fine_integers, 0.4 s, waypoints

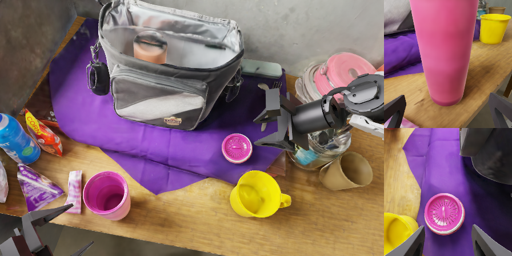R 487 -214 193, 19 51 -84, 96 -28 4, 50. L 368 188 73, 44 -89 -13, -90 -44 -1, 89. Camera 302 52 643, 41 -23 -88, -18 -97 16
48652,-21433,19330,-21931,-16628,-6831,5025,36830,18845,7319,16546,-10366,14567,8882

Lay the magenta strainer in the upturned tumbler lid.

48441,-21318,19331,-21902,-16611,-6805,5054,36828,18853,7306,16560,-10366,14558,8964
